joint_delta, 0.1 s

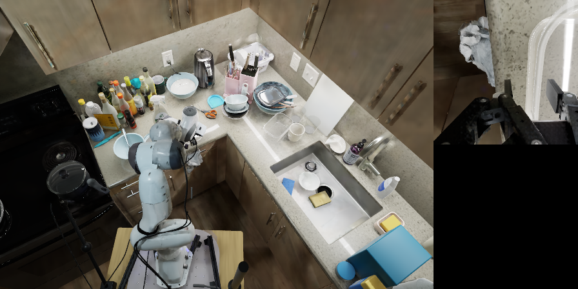R joints 7 30 -12 -112 22 148 44, 647 -54 195, 14 7 -99, 89 43 15, 44. Camera -315 -212 1604, 55 0 -83, 1 -100 1

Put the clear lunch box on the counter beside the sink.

R486524512527513504480459
